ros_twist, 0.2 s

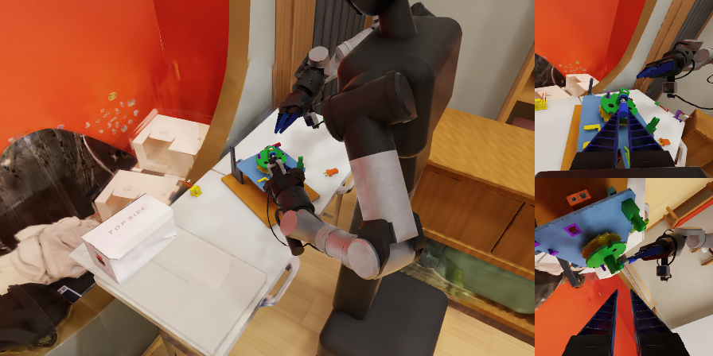R 309 -9 234, 0 89 -46, -83 25 49, 24. L 266 79 179, 73 -68 -1, -63 -69 35, 15. Camera -172 843 942, 38 -62 -68, -85 -53 0

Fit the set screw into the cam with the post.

right_twist: {linear: {x: 0.000, y: 0.000, z: 0.000}, angular: {x: 0.00, y: 0.00, z: 0.00}}
right_gripper: {position: 0.024}
left_twist: {linear: {x: 0.024, y: -0.016, z: 0.003}, angular: {x: -0.34, y: 0.34, z: 0.01}}
left_gripper: {position: 0.000}
